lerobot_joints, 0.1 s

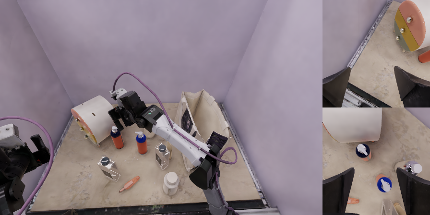R joints 49 119 129 -44 8 2, 388 106 284, 64 53 -56, 66 -75 4, 83. L joints 30 42 71 -54 2 1, 190 409 329, 80 42 -43, 47 -88 0, 87. Camera -86 -33 839, 70 -5 -71, -5 -100 2
{"right_j1.pos": 48.8, "right_j2.pos": 119.2, "right_j3.pos": 129.5, "right_j4.pos": -43.7, "right_j5.pos": 7.7, "right_j6.pos": 2.4, "right_grip.pos": 96, "left_j1.pos": 30.0, "left_j2.pos": 41.5, "left_j3.pos": 70.8, "left_j4.pos": -53.9, "left_j5.pos": 1.9, "left_j6.pos": 0.6, "left_grip.pos": 100}

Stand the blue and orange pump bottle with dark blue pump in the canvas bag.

{"right_j1.pos": 49.4, "right_j2.pos": 123.8, "right_j3.pos": 129.5, "right_j4.pos": -37.0, "right_j5.pos": 1.8, "right_j6.pos": -0.2, "right_grip.pos": 97, "left_j1.pos": 30.0, "left_j2.pos": 41.5, "left_j3.pos": 70.8, "left_j4.pos": -53.9, "left_j5.pos": 1.9, "left_j6.pos": 0.6, "left_grip.pos": 100}
